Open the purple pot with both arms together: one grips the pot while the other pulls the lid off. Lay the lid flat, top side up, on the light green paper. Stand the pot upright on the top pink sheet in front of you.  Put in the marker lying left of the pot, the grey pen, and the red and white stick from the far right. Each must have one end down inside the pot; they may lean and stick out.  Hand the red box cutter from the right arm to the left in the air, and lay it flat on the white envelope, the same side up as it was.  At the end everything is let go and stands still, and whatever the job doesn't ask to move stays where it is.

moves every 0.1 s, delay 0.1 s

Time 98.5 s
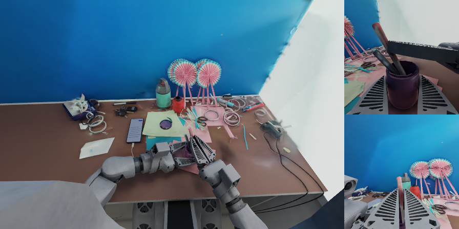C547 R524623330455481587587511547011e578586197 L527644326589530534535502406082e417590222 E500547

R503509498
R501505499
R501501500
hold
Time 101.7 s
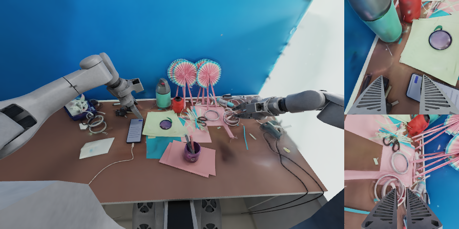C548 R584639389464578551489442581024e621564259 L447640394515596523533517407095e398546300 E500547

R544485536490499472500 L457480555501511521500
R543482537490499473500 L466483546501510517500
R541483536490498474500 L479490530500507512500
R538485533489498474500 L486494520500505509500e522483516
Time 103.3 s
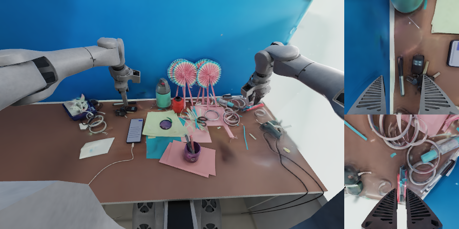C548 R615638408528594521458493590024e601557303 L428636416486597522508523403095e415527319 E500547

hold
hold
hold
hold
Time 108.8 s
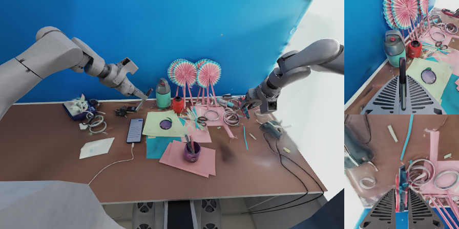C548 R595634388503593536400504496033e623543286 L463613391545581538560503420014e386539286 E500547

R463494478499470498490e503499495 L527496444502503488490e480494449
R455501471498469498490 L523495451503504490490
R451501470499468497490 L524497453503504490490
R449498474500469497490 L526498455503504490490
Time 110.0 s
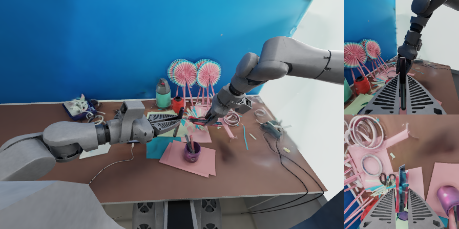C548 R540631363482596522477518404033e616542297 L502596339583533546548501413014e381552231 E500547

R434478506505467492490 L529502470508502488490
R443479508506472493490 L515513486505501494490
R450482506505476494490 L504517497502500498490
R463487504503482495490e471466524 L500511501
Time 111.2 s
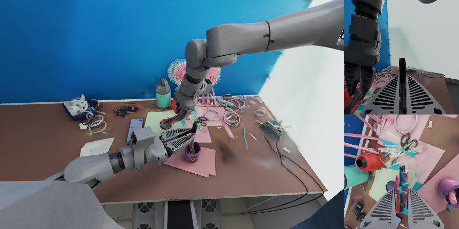C548 R507622365486597520541524412033e592523321 L515599326588514546546503411014e389563222 E500547

hold
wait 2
L500505499501500499507
L500509498502500499500
L498515499502499499500
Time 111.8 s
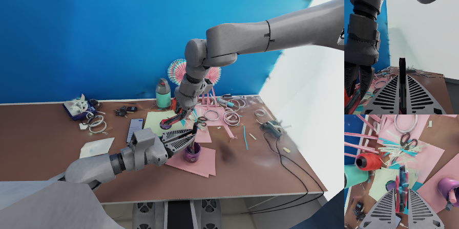C548 R507622364486597520541524412033e592523321 L515600326588513546546504411014e390564222 E500547

L498519499502499499500
L498522501
L498522502
L498521502
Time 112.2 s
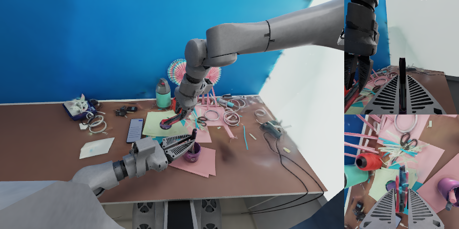C548 R507622364486597520541524412033e592523321 L515608325588511546546505411014e393568222 E500548

L498521502
L498521503
L498521503
L498518502
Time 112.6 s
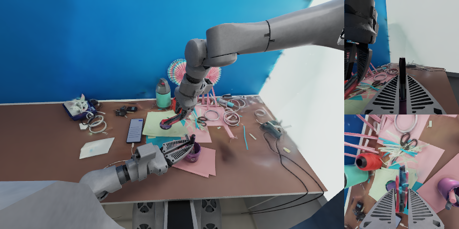C548 R507622364486597520541524412033e592523321 L515616325588511546546505411014e395571223 E500548

L499516502
L499512502
L499509502
L499505501
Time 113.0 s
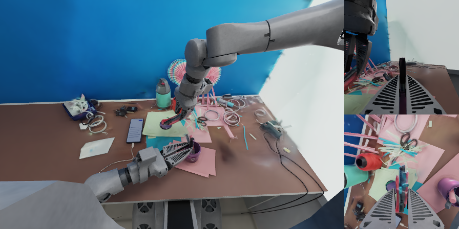C548 R507622364486597520541524412033e592523321 L515622325588511547546505412014e397574224 E500548

L499502500
hold
hold
L499501500500500500515
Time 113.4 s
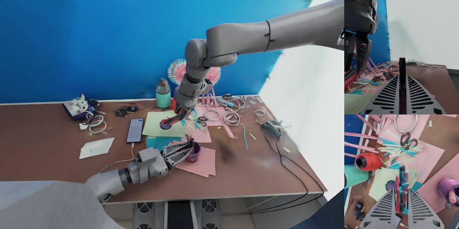C548 R507622364486597520541524412033e592523321 L515623325588511547546505412014e398575224 E500548

L499501500500500500515
L500501501500500500510
hold
hold
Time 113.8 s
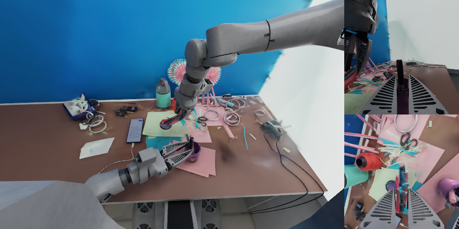C548 R507622364486597520541524412033e592523321 L515623326588511547546506412027e398575224 E500548

hold
hold
L490495494
L480489489
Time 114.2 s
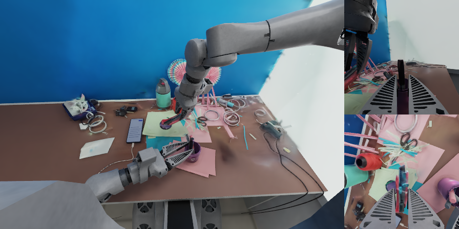C548 R507622364486597520541524412033e592523321 L515623326588511547546506412027e398575225 E500548

L464485491500501502500
L453484495499501504500
L450491511499502508500
L453499523499503510500
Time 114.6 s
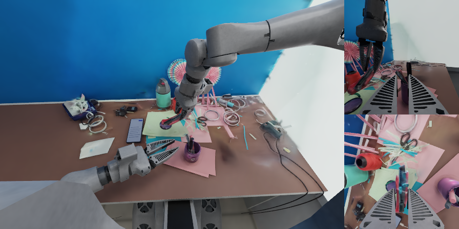C548 R507622364486597520541524412033e592523321 L498617325587514547546508412027e389563223 E500548

L469500540503500514500e487485518
L484499550507498516500e493495519
L494499549507497515500
L496502545506497514500
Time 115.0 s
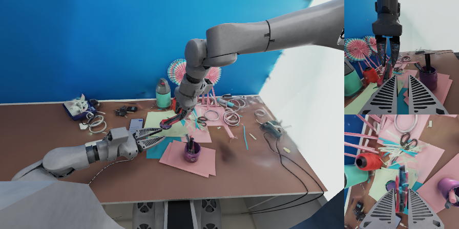C548 R507622364486597520541524412033e592523321 L486618341583529548544521413027e384557229 E500548

L498503532504498510500
L497501525503498507500
L499500514502499504500
L500499505
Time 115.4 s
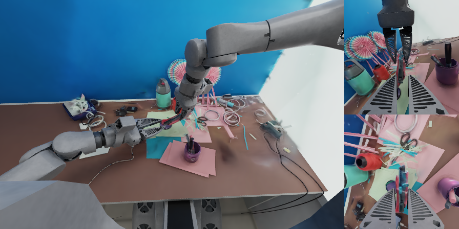C548 R507622364486597520541524412033e592523321 L485619353577537552543531415027e383557236 E500548

hold
hold
hold
L509504507500500500526
L518509514500500499526
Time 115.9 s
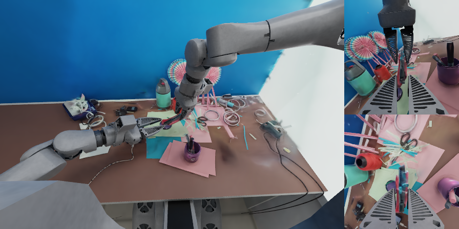C548 R507622364486597520541524412033e592523321 L486620353577537552543531415033e383558237 E500548

L519508522501499499515
L520507524
L516504520
L511502515
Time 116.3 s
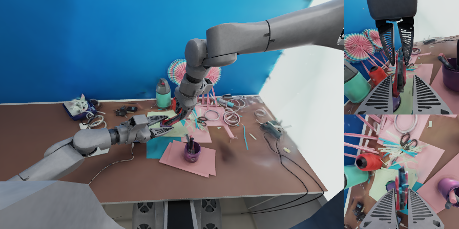C548 R507622365486597520541524412033e592523321 L495624359577537552543531415052e387565243 E500548

L504501508
L500500504
L499500502
hold
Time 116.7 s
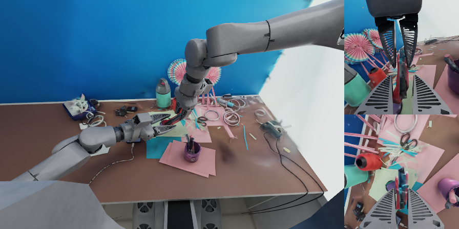C548 R507622364486597520541524412032e592523321 L497624362577536553543532415052e389568246 E500548

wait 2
L499501501500500500460
L499501501500500500460
L500501499500500500463
L500500499500500500464
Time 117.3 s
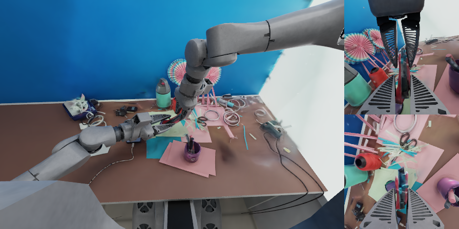C548 R507622364486597520541523412032e592523321 L496624362577536553543532416037e389568246 E500548

L501500499500500500464
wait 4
R500500501501500500519
R500500501501500500519
R500500501500500500518
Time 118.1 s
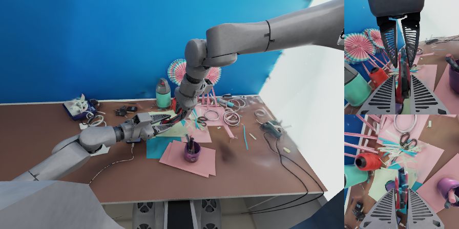C548 R507622364486597520541524412039e592523321 L496625362577536553544532416037e389568246 E500548

hold
hold
hold
hold
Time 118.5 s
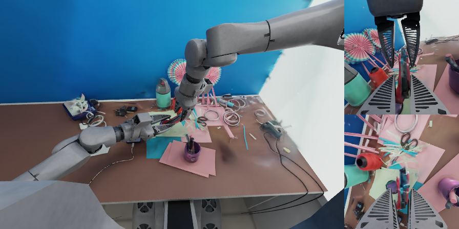C548 R507622364486597520541524412049e593522321 L496625362577536553543532416037e388567245 E500548

R503487497 L487504496
R505474495 L475507491
R507463494 L455508485496498501490
R509459493e510466494 L442507480492497501490
R508465495e508467494 L437508476491497501490
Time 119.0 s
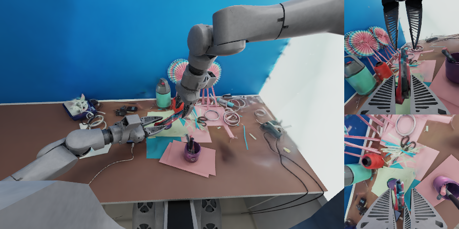C548 R508611362486597519542524412049e595517320 L483625359576538554545530416037e385561241 E500548

R506472499 L437508475490496501490
R503486499 L436508477489496501490
R501497498 L436508477489497501490e495479478
R500500498e500489499 L435507480490497501490e498485480
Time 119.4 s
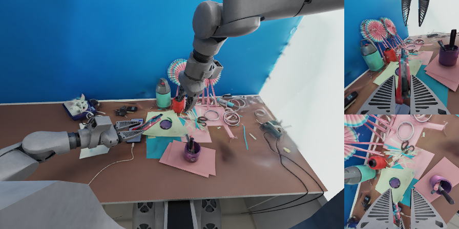C548 R510602361486597521542525412049e597508318 L461625352573544553549521415037e380549233 E500548

R500501497e500487498 L434507482490495500490
R499498502 L434511483490494502490
L434513483490493503490
L435517482491491503490
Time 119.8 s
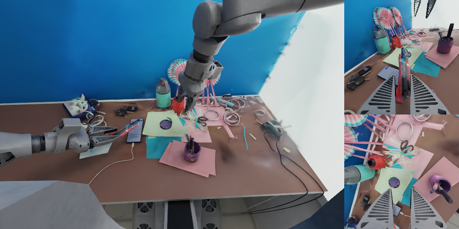C548 R510602361486597520542524412049e596505318 L431628344568553550553510416037e379542226 E500548

L436520482491490504490
Re500490498 L439523481491490505490
Re500489498 L442524482492490505490
R499497502 L457528486494492504490e502505497
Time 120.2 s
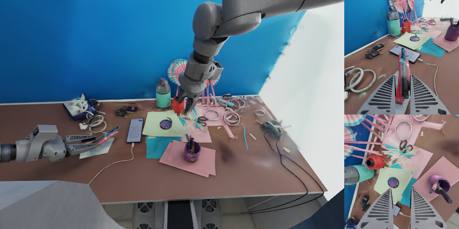C548 R510603361486597520542524412049e596504318 L407635337558563551563504423037e379539222 E500548

L471530491496494502490
L485522498498497501490
L493514504
L497506505
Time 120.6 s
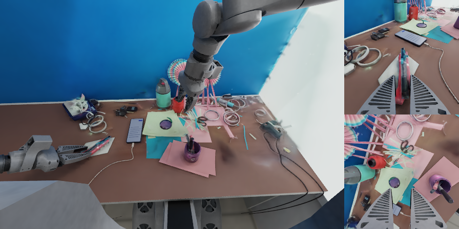C548 R510602361486597520541524412049e596503318 L397647333554568551568501427037e379541223 E500548

L496502503
L496501501
L496501501
L496501501
L497501501
